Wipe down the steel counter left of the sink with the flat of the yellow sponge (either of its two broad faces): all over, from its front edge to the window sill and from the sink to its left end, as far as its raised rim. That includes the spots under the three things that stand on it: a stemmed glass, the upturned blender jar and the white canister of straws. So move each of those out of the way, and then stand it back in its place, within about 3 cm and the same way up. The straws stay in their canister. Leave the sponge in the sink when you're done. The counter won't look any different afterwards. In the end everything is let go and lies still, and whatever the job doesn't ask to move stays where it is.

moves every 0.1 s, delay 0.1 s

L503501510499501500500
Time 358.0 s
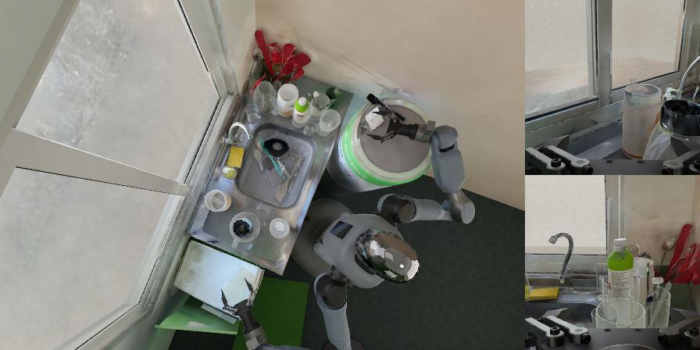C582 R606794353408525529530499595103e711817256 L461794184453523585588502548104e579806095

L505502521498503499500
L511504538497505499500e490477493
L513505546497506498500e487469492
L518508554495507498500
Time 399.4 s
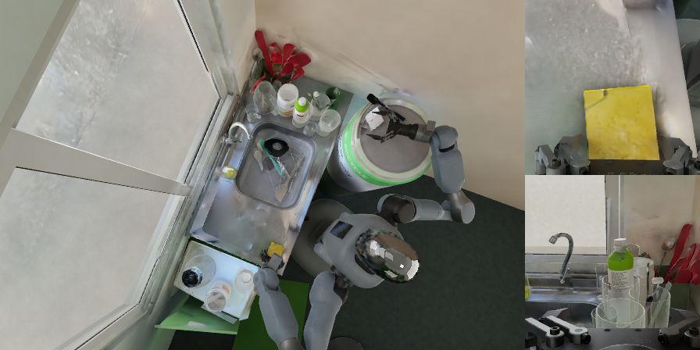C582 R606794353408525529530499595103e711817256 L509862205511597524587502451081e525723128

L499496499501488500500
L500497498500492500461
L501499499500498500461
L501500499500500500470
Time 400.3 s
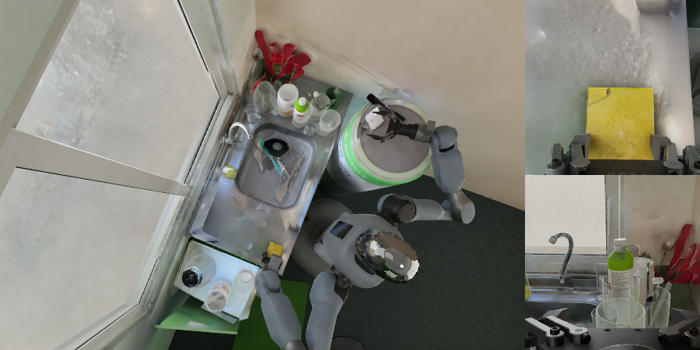C582 R606794353408525529530499595103e711817256 L508861205508596526592503461061e528723127

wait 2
L497502501
L494503502
L483502507
L473500511500499500490
L463500513
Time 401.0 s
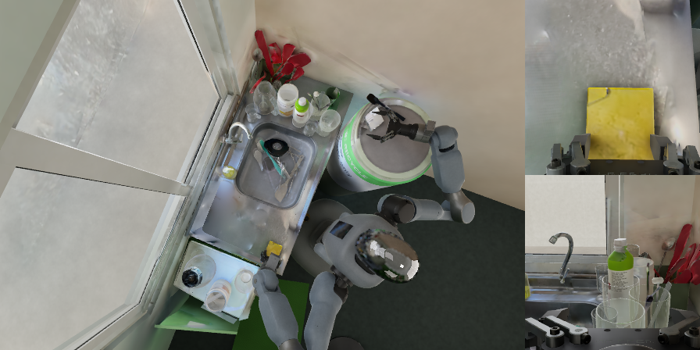C582 R606794353408525529530499595103e711817256 L506861206509596525592502460061e524724128

L459500514500498501490
L455500515
L452501516
L448501517
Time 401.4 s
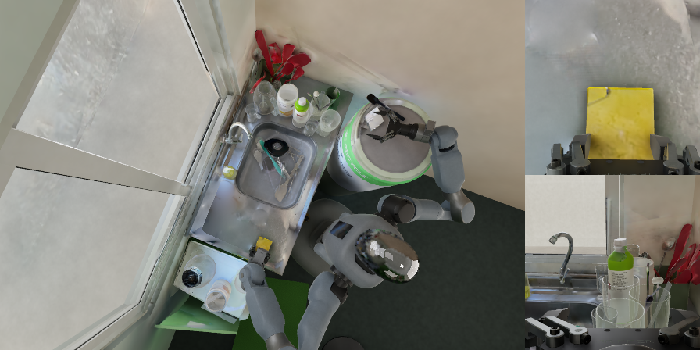C582 R606794353408525529530499595103e711817256 L492861212510596526592501461061e515729131

L446501518
L444502518
L445502518e472517519
L445502518e473516521
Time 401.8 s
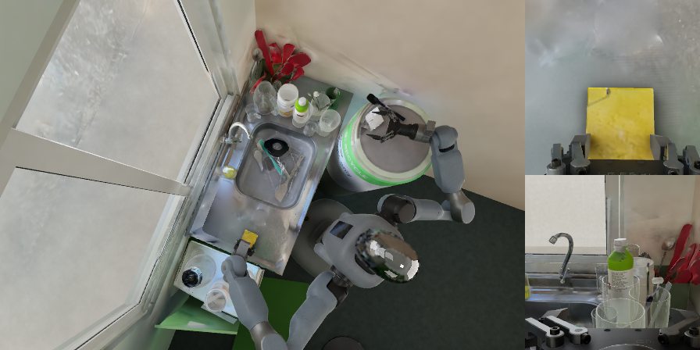C582 R606794353408525529530499595103e711817256 L473861220509596526592502461061e504733139

L445502518
L445502517
L446503517
L446503517
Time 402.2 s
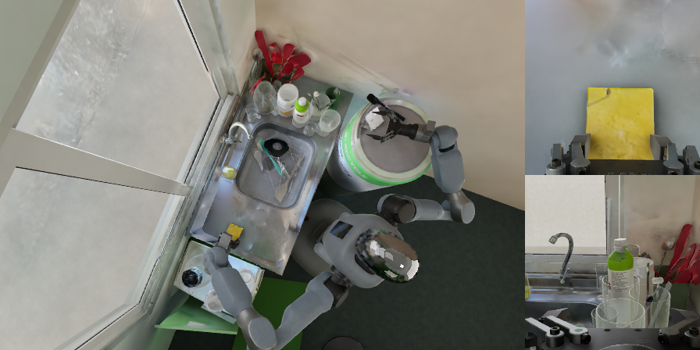C582 R606794353408525529530499595103e711817256 L454861228509596526592502461061e494738150

L446502517e479518531
L447502517e480521531
L448503517
L455503514
